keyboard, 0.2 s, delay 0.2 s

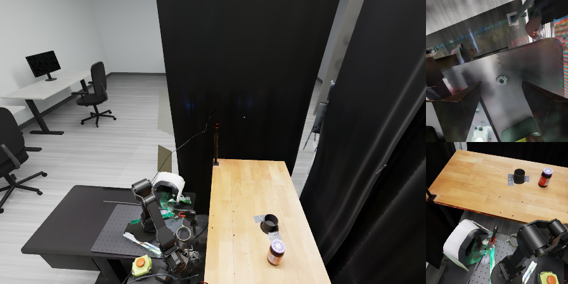R -198 1064 464, 0 100 0, -36 0 -93, 57. Camera 1076, 0 56 83, 100 0 0

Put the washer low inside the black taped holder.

> a1 f4 x10
